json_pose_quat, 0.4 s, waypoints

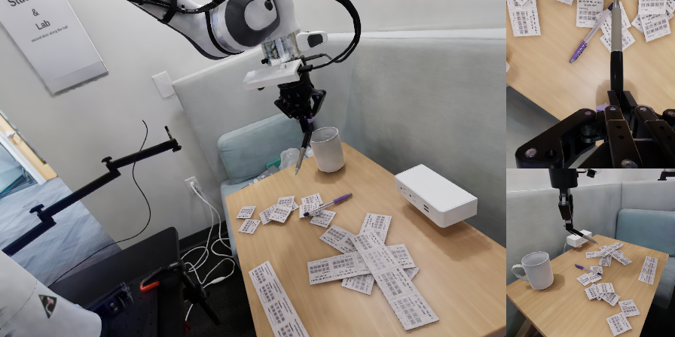R 614 187 221, -1 -1 -100, -54 84 -1, 10. Camera 379 -370 503, 11 87 -49, 87 -32 -37
{"arm": {"position": [0.614, 0.187, 0.221], "rotation": [0.006, 0.281, -0.960, 0.006], "gripper": 0.010}}

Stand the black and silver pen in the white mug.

{"arm": {"position": [0.669, 0.264, 0.269], "rotation": [-0.226, 0.321, -0.916, -0.080], "gripper": 0.000}}
